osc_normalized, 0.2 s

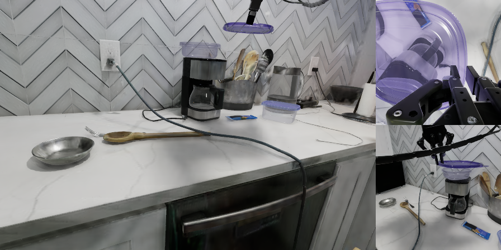R 556 -228 377, 25 -3 -97, -70 69 -20, 16. Camera 40 327 257, 79 -52 -31, -54 -84 6

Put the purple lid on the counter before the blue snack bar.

[-0.109, -0.050, -0.001, 0.003, -0.003, 0.002, 1.00]
